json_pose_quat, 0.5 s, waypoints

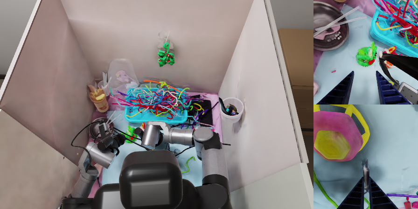R 322 -115 28, -4 -25 -97, 94 -34 5, 10. L 380 139 148, 56 -16 -81, 24 -91 35, 45. Camera -20 -38 1319, 44 -2 -90, -7 -100 -1
{"right": {"position": [0.322, -0.115, 0.028], "rotation": [0.093, 0.813, 0.568, -0.088], "gripper": 0.010}, "left": {"position": [0.380, 0.139, 0.148], "rotation": [0.136, 0.937, 0.170, 0.273], "gripper": 0.045}}

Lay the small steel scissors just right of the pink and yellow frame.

{"right": {"position": [0.320, -0.118, 0.015], "rotation": [0.095, 0.812, 0.568, -0.091], "gripper": 0.000}, "left": {"gripper": 0.044}}
